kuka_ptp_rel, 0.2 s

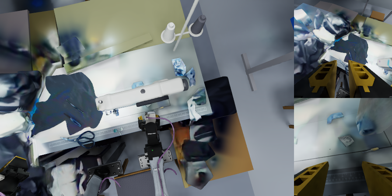R joints -5 57 19 -9 -2 5, 265 -177 54, 67 -3 -74, -13 -99 -8, 71. L joints 42 79 116 -83 12 12, 240 333 401, 64 30 -70, 43 -90 0, 22. Camera 309 -182 952, 8 -2 -100, -24 -97 0

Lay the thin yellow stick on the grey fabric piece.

R: PTP_REL {A1 -8.03, A2 2.23, A3 -0.38, A4 3.19, A5 -5.98, A6 -7.55}
R: GRIP(71.6)
L: GRIP(21.9)
